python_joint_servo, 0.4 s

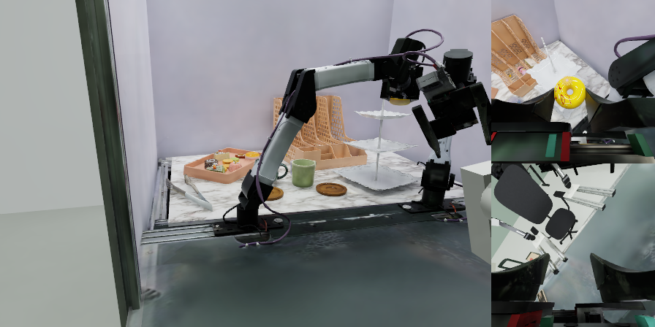R joints 140 61 62 -21 -5 26, -282 -91 297, -76 56 -34, 65 61 -45, 88. L joints -88 118 126 -28 -46 -15, 145 -242 341, 75 -62 -24, -64 -77 1, 60. Camera -875 492 478, 93 -19 -30, -20 -98 0
right.servo_j([2.445, 1.069, 1.081, -0.360, -0.084, 0.461])
right.gripper.move(0.088)
left.servo_j([-1.542, 2.055, 2.202, -0.494, -0.801, -0.264])
left.gripper.move(0.060)

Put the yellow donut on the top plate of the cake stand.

left.servo_j([-1.430, 2.245, 2.413, -0.488, -0.756, -0.242])
left.gripper.move(0.045)
